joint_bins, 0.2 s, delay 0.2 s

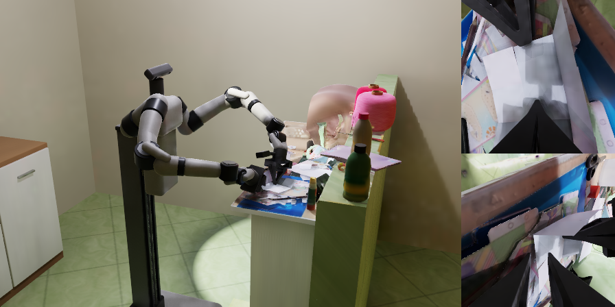R joints -37 55 -35 -97 -34 -51 -32, 480 -118 31, 23 71 -66, 22 62 75, 20. L joints 57 169 77 -87 63 -12 -51, 513 -37 25, 1 -57 -82, -81 48 -34, 0. Camera 893 -1667 754, -31 89 -34, 94 33 0

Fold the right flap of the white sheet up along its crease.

126 127 127 127 130 130 126 56 129 128 129 129 127 128 127 0
